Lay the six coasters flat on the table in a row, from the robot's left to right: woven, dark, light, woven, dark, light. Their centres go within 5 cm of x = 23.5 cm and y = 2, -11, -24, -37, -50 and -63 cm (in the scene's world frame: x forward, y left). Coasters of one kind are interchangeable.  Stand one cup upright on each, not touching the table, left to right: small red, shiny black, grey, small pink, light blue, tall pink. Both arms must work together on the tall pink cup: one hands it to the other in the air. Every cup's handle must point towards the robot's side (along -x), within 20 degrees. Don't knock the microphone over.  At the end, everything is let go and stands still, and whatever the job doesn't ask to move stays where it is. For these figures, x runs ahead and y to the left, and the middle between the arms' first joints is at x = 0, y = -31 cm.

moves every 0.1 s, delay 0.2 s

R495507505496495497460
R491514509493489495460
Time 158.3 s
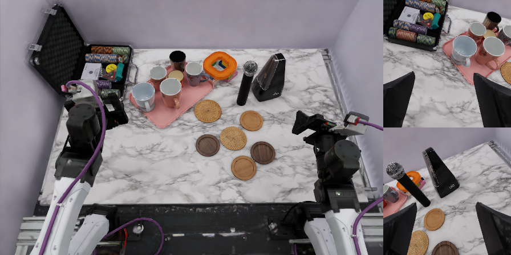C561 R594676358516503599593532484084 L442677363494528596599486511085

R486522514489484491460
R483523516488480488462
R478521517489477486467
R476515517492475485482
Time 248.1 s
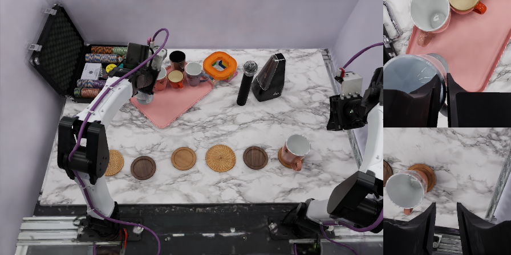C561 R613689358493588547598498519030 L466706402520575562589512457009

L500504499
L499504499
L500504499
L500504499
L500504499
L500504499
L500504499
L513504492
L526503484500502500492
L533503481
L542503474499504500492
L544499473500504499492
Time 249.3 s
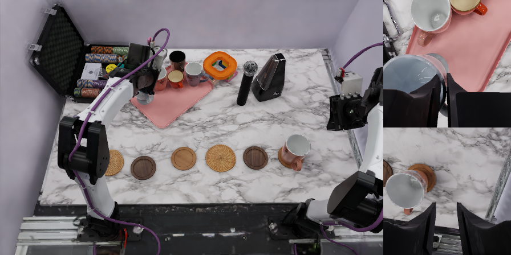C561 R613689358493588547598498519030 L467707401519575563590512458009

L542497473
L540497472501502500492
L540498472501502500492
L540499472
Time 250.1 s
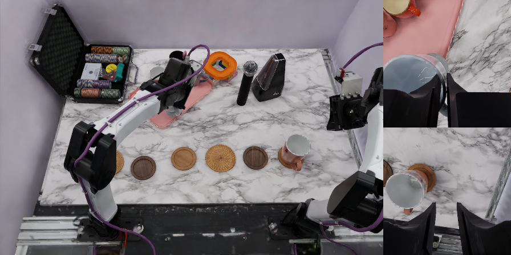C561 R613689358493588547598498519030 L495706387526575561586511450009

L537501473
L538501474500501501492
L538501475
L539501476499500502492
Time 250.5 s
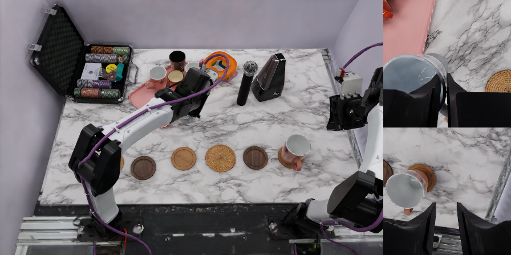C561 R613689358492588547598498519030 L507706379529574561584510447009

L539505477499500503492
L539509476498500504492
L537512475498500504492
L536512475498500505492
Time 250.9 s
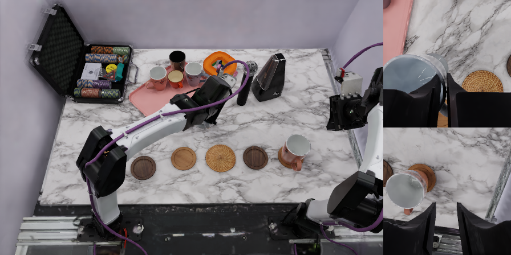C561 R613689358492588547598499519030 L521703372534572561583509444009

L537510475498500504492
L537509475499500505492
L537509475499501505492
L535510474499501505492
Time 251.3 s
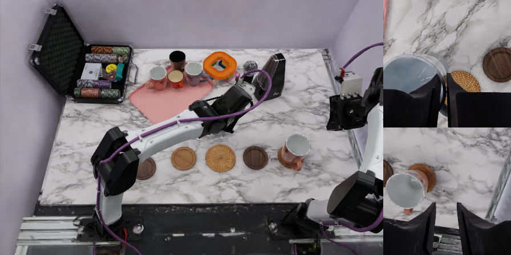C561 R613689358492588547598499519030 L534704365536572560581508442009

L535512474499501506492
L534512474499500506492
L534512475499500506492
L533512474499500506492
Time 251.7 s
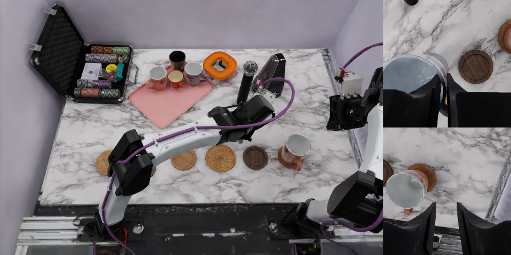C561 R613689358492588547598499519030 L547703358539571558579507439009

L531513474499500507492
L518513481500499507492
L514518482500499508492
L509522484500499508492
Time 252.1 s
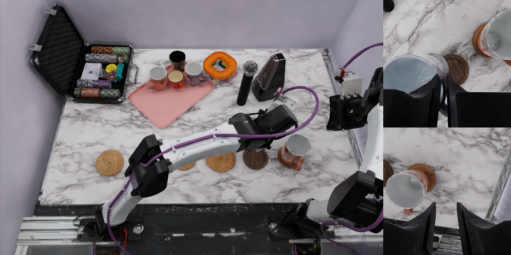C561 R613689358492588547598499519030 L561703351542571557577505437009

L511522487500499508492
L512522486500500507492
L510521486500500507492
L506518487501500507492
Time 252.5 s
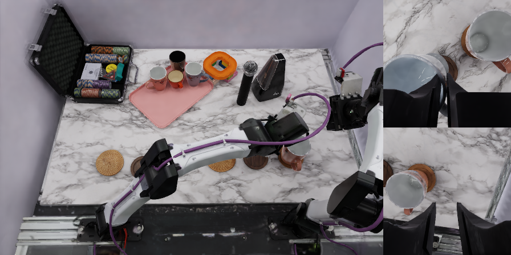C561 R613689358492588547598499519030 L567705348542571557577505436009

L502518491501499507492
L498519494501499506492
L496520495501499506492
L495522496501499506492
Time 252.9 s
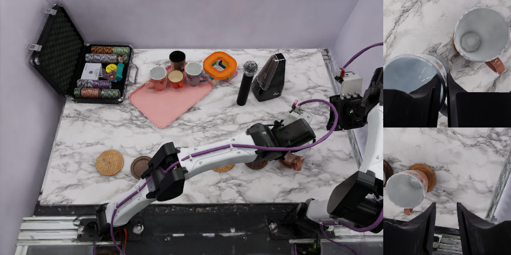C561 R613689358492588547598499519030 L570707345542572556576505435009

L495525496501499507492
L495523496501499507492
L495519496501499506492
L496518496502499506492
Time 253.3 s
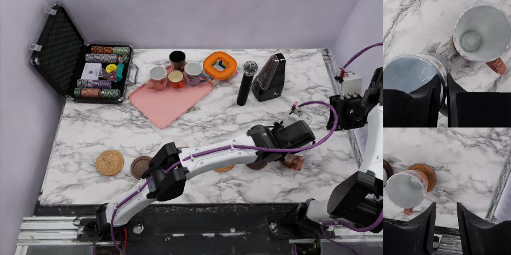C561 R613689358492588547598499519030 L570709345542572555576505435009

L495519496501499506492
L494519496501499507492
L494519495501499507492
L495517495501499506492
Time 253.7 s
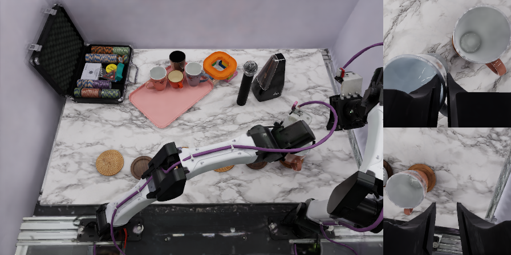C561 R613689358492588547598499519030 L571709345542571556576505436009

L495516496500499506492
L496511497500500504492
L496505500
L496500501
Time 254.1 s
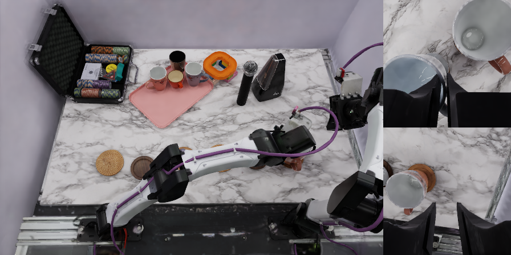C561 R613689358492588547598499519030 L570713344539572557576509436009

L498496502
L499495502
L499495501
L499495501
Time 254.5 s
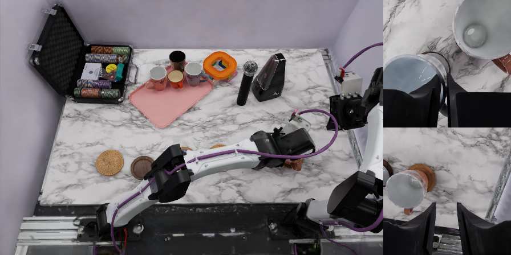C561 R613689358492588547598499519030 L569715343537573557576511436009

L499495501
L500495501
L500495501
L500495500
L501495500
L501503500500500501492
L500510500499500502492
L501514500499500503492
L501518501499500504492
L502517500499500504492
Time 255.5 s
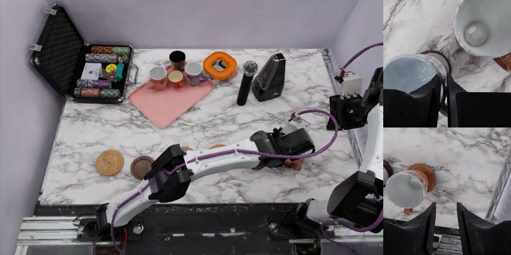C561 R613689358492588547598499519030 L569715343537574557576511436009

L502516501499500503492
L503513501
L503509501
L503508501500500501522
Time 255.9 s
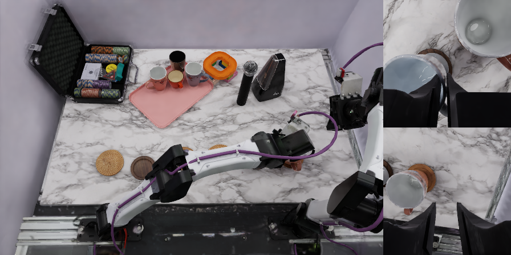C561 R613689358492588547598499519030 L568717343535575556576512436009

L504508501500500501522
L503508501500500501520
L502512499
L499517497497501503500
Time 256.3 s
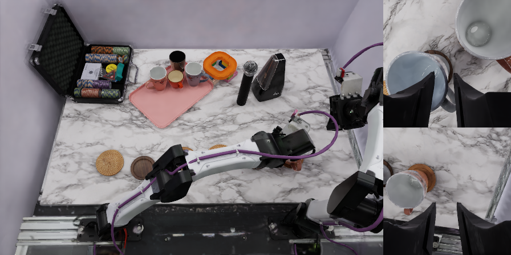C561 R613689358492588547598499519030 L569716344536574557577512437029

L498515497497501503500
L499509497498501502500
L498483496499501497500
L498460496501501492500
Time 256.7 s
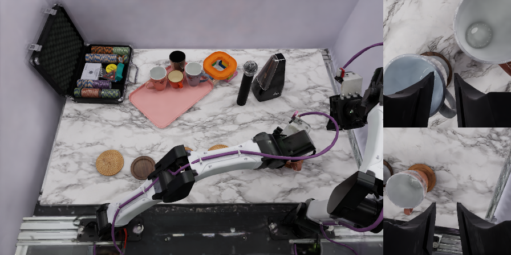C561 R613689358492588547598499519030 L569719344534574557576513437029

L489446504502502489540
L480433512503502486540
L471438521503503487540
L468450532503503488516
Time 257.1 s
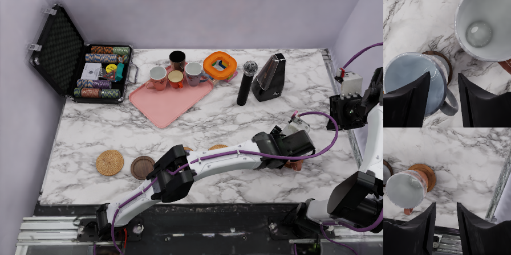C561 R613689358492588547598499519030 L568716344535574557576513436054

L467470536502504492512
L467487533501505495500
L469492529501507496500
L470488526502507495500
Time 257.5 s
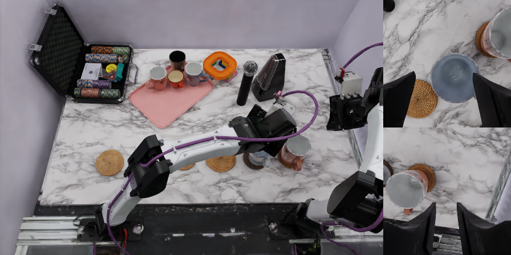C561 R613689358492588547598499519030 L557706354541570559577508437083

L471480527503508493500
L472475529504507492500
L471476530504507492500
L471480529503507493500
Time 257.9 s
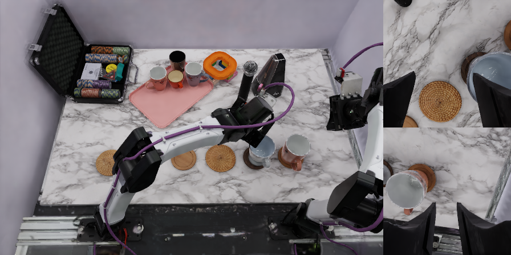C561 R613689358492588547598499519030 L546710363541572556575509435083

L470483528503508494500
L470484527503508494500
L470484527503509494500
L470483526504509494500
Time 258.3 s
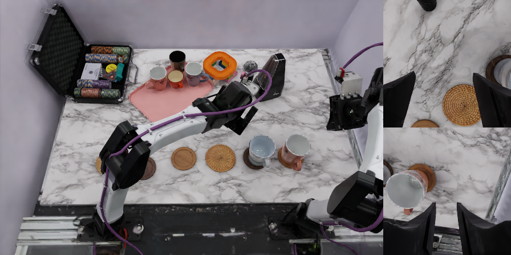C561 R613689358492588547598499519030 L535709374543571556574508433083

L471482526504509494500
L471483525504509495500
L471483525504509495500
L471484525504509495500
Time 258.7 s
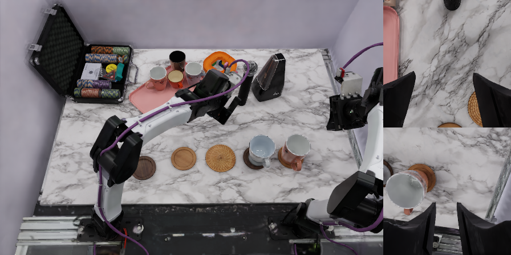C561 R613689358492588547598499519030 L524710384545571554572507431083

L470485525504509495500
L471487525504509495500
L472488525504509495500
L473489526503509495500
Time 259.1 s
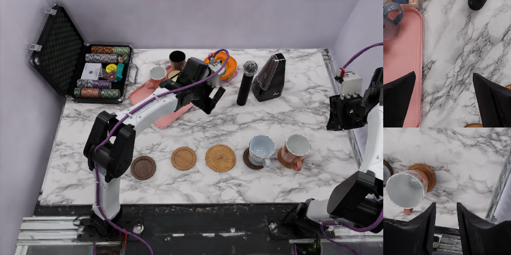C561 R613689358492588547598499519030 L512710394547570554570507429083

L474491527503509496500
L475492529503509496500
L474495529502510497500
L473497527501510497500
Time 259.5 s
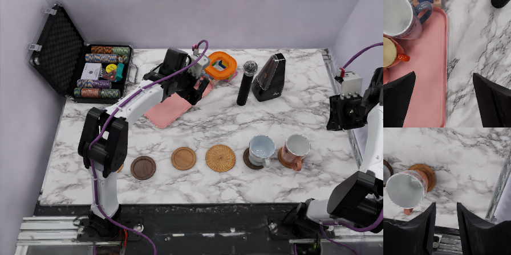C561 R613689358492588547598499519030 L501709403550568554569507428083

L473498526501510497500
L473498525501510497500
L473498524500510497500
L474497524500510497500
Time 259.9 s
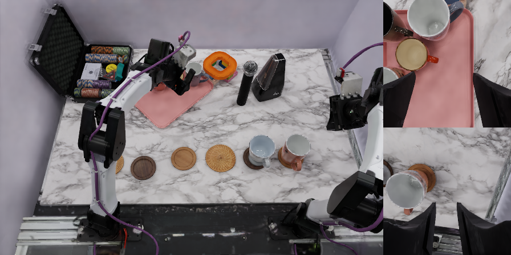C561 R613689358492588547598499519030 L490710414552566553566507426083

L475498521500509497500
L479498516499509497500
L484499511499508497500
L489497508499508497500
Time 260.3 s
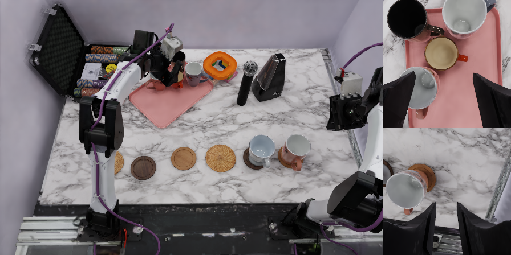C561 R613689358492588547598499519030 L479711424554566553564508424083

L492497505499507496500
L494496503499507496500
L497496500499506496500
L498496499499506497500
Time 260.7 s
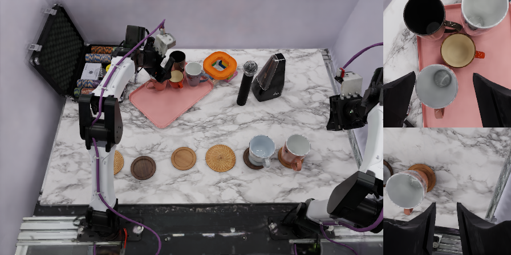C561 R613689358492588547598499519030 L474712429556566551562508422083

L499496499499505497500
L499495501499505496500
L497496502499504496500
L495496502499504496500
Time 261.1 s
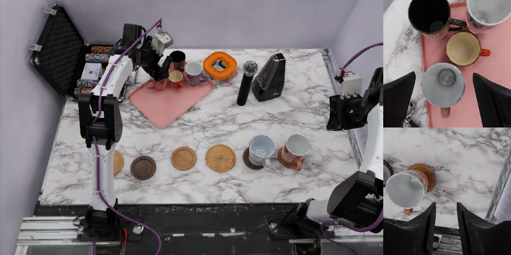C561 R613689358492588547598499519030 L472712431557566550560508421083

L497496500499504497500
L500495497499504497500
L503495495499504496500
L504495495499504496500
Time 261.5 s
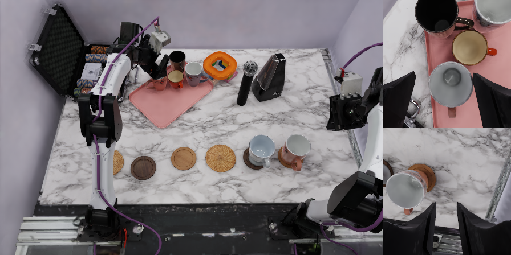C561 R613689358492588547598499519030 L470712433557566550560508421083

L504494495500504496500
L504494496500504496500
L503495496500503497500
L501496497500502498500
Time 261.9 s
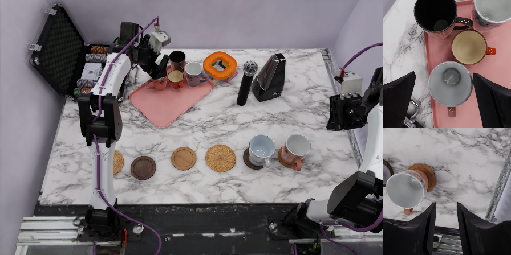C561 R613689358492588547598499519030 L470712432558565549559507420083

L500496498
L500497499
L500497499
L500497500
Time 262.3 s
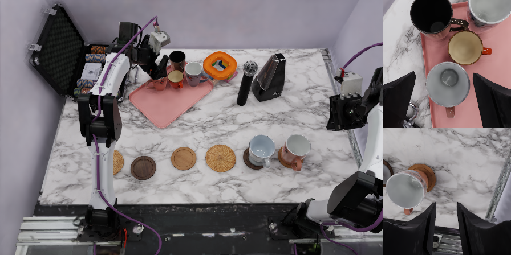C561 R613689358492588547598499519030 L471712432560564547558505418083

L500497500
L500497500
L500497500
L500497500
L500497500
L500497500
L500497500
L501499499499500500500
L503501498
L503500499
L503499500
L502500500
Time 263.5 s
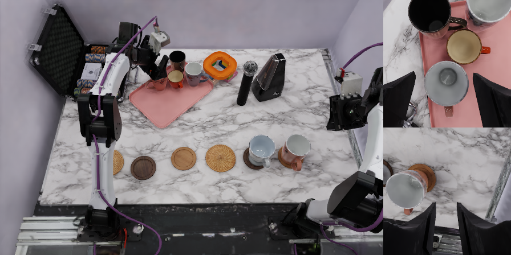C561 R613689358492588547598499519030 L471712431561565546557505418083

L502499500
L502504500499500500500
L503508500
L502517500496500500500
L502526500495500501500
L501532500493500501500
L501538500492500501500
L501537501492499501500
L501532500494500501500
L501522501496500501500
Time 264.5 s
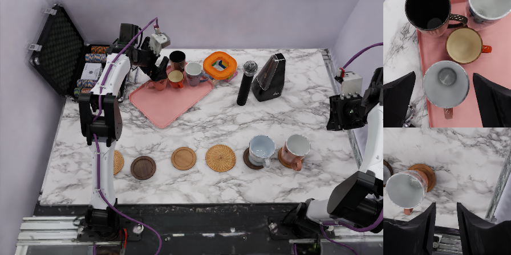C561 R613689358492588547598499519030 L471716431560566544557502418083

L501516501
L501516501
L501516501
L501516502
L501516502
L501515502498499500460
L500512501498499500460
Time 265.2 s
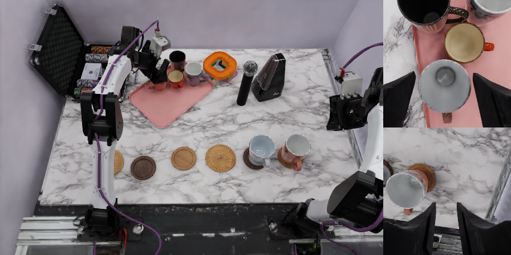C561 R613689358492588547598499519030 L471719431560567543557500418083

L500505501499499500460
L500504501500500500460
L500504501500500500460
L500504501500500500460
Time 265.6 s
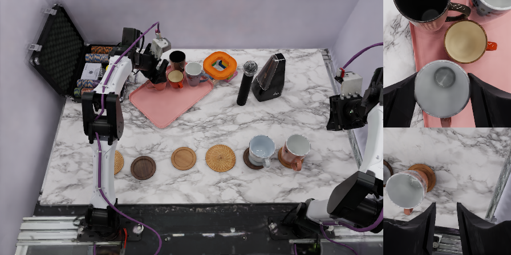C561 R613689358492588547598499519030 L471721431560568542557499418067

L496488497
L491472493
L488461490
L488451488
L489454493
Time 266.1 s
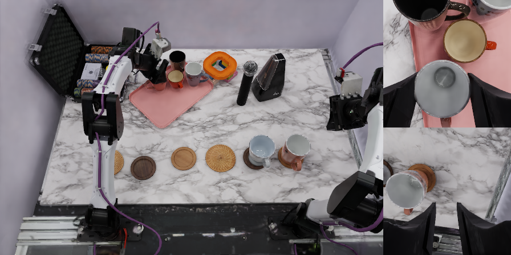C561 R613689358492588547598499519030 L471721430560569540557498418067

L490461495503500500490
L493470496503500499490
L495473496503501499490
L496474498504501499490
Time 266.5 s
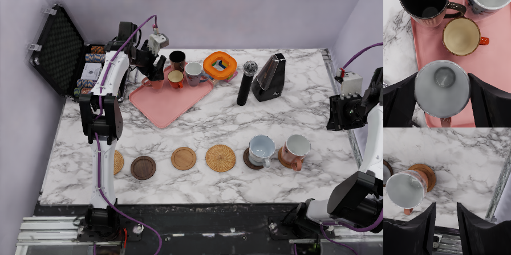C561 R613689358492588547598499519030 L469715428559570539558497419067

L496473499505501499490
L497475500505501499490
L498478500505501499490
L500478500504501499490
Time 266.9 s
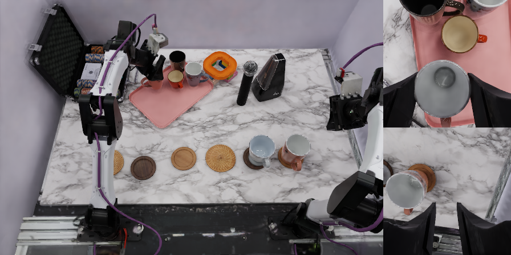C561 R613689358492588547598499519030 L468714427559571539558496419067

L502480500504501499490
L503482500504501498490
L503489499503501498490
L503498499
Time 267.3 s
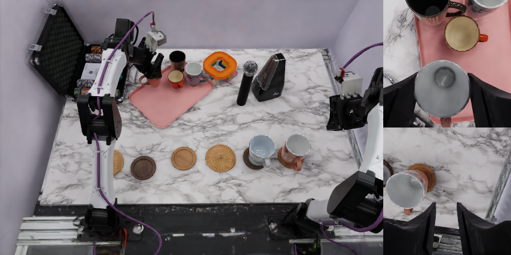C561 R613689358492588547598499519030 L467711428559570540558498419067

L502508499
L501515500
L500516500496500500490
L500510501
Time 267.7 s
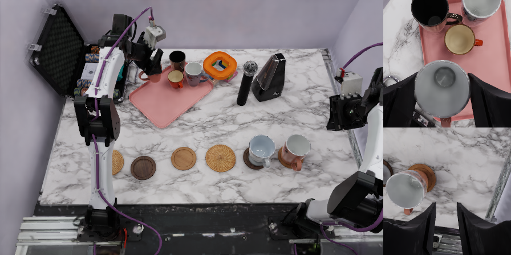C561 R613689358492588547598499519030 L468706428560567542557501418067

L500507502
L500507502
L500507502
L500507501
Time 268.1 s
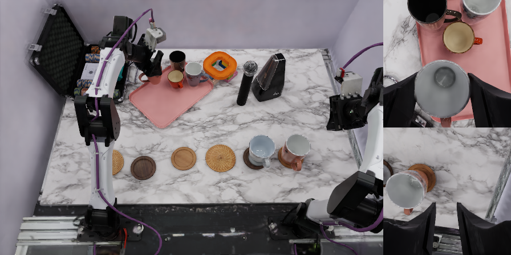C561 R613689358492588547598499519030 L468707427560568542557500418067

L500508500
L500506499
L500503499
hold
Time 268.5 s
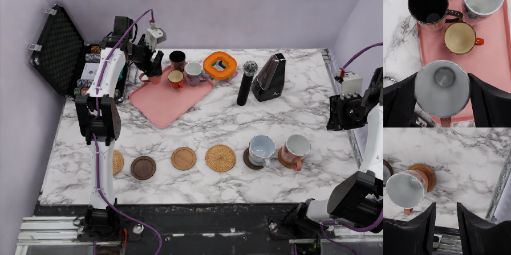C561 R613689358492588547598499519030 L468708428560568541557499418067

hold
L500498500
L500498500
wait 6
L509498488501496500490
L518498477501492500490
L523497469501490500490
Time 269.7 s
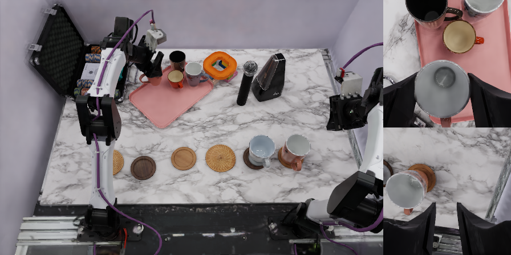C561 R613689358492588547598499519030 L468709428560569540557498418067

L529482471505487500490
L534471478510486500490
L531473478510484500490
L528480476508483500490
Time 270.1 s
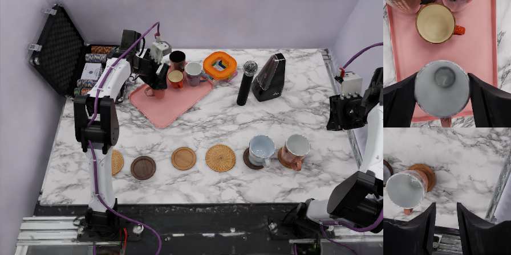C561 R613689358492588547598499519030 L474714415558572539562492422067

L525486475506482500490
L524490474505481500490
L524490473505480500490
L524489473506480500490
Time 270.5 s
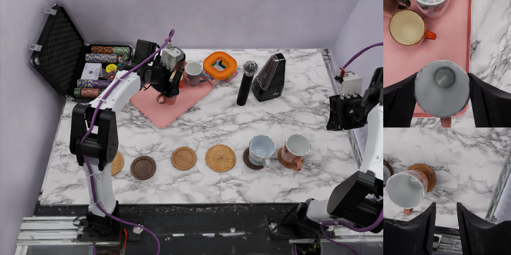C561 R613689358492588547598499519030 L484711405553571547570494429067

L523488473507480500490
L522488473507479499490
L521489473507479499490
L521490473506478499490
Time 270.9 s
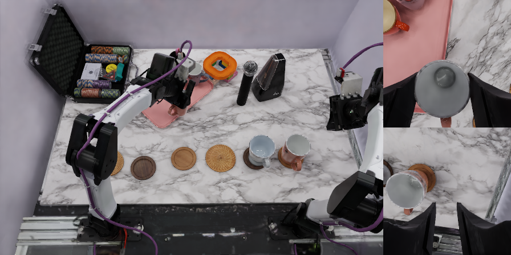C561 R613689358492588547598499519030 L494711393547571552578495438067

L520490473506478499490
L519491473506478499490
L518492472506478499490
L516493472506477499490
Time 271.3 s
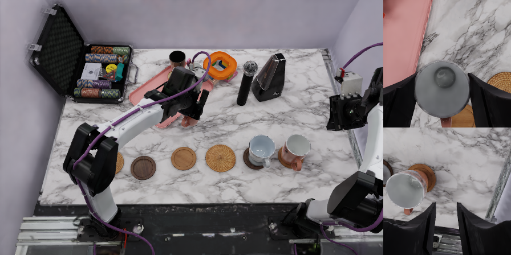C561 R613689358492588547598499519030 L505710381540571558585495447067

L515494471506477499490
L513496469505477500490
L511497468505476500490
L510496468505476501490
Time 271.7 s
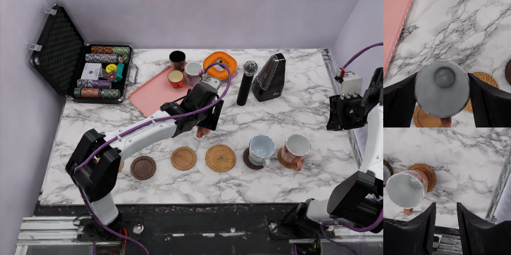C561 R613689358492588547598499519030 L516709371534570563590494458067

L511494471505476501490
L513493473506476500490
L513495478506477501490
L508501481506478502490
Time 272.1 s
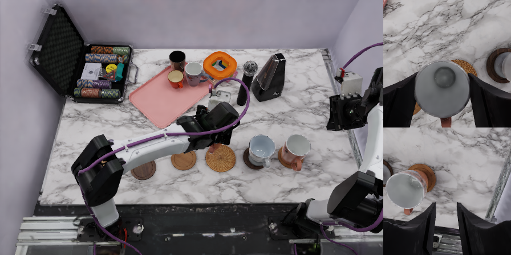C561 R613689358492588547598499519030 L524708357526570567595493469067

L502504485506480504490
L495503494506483504490
L490506501507487505490
L488509506507490505490
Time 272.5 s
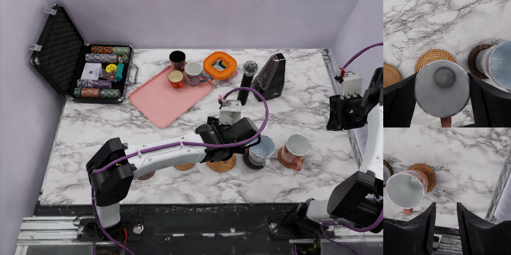C561 R613689358492588547598499519030 L532708349520570569598491481067

L488511508508492505490
L489514507507493505490
L489517507507493505490
L489519506507494506490
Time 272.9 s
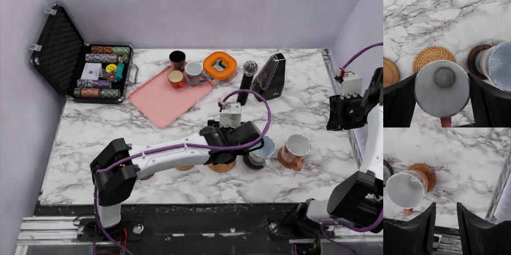C561 R613689358492588547598499519030 L533709348517570570599490486067

L489519506507494506490
L490519506507495506490
L490514506508495505490
L490511506508495505490
